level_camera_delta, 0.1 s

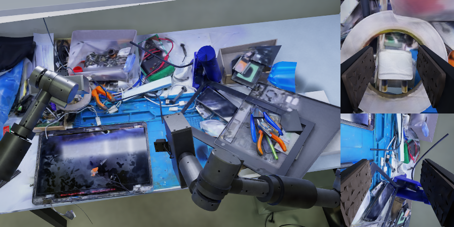R -1 740 389, -22 58 79, -16 -82 56, 47. L -321 860 584, -5 88 47, 100 1 10, 42. Camera 912, 0 86 50, 100 0 0

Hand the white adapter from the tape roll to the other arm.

R500500500500500500499 L500505501500500500481
